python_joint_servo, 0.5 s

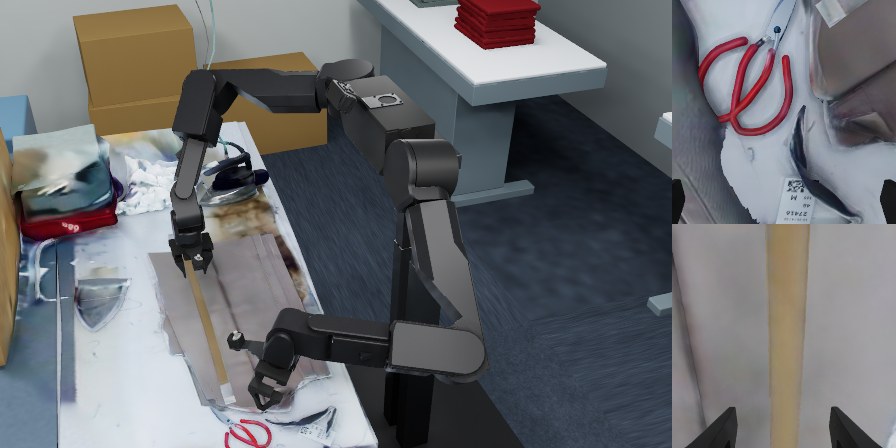R joints -84 31 130 -82 -62 25 39, 536 -197 67, 1 1 -100, 100 1 1, 47. L joints 10 -49 -19 106 51 -10 -81, 471 308 130, 21 -15 -97, -57 -82 0, 99. Torso joints 33. Base. Camera 694 1308 1219, -28 -78 -56, -94 34 0
right.servo_j([-1.458, 0.533, 2.275, -1.426, -1.082, 0.444, 0.678])
right.gripper.move(0.047)
left.servo_j([0.177, -0.857, -0.339, 1.847, 0.886, -0.178, -1.413])
left.gripper.move(0.099)
torso.move(0.033)
base.move(0.000, 0.000, 0.000)

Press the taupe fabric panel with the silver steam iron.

right.servo_j([-1.443, 0.510, 2.327, -1.387, -1.081, 0.422, 0.628])
right.gripper.move(0.048)
left.servo_j([0.165, -0.845, -0.353, 1.816, 0.862, -0.189, -1.385])
torso.move(0.026)
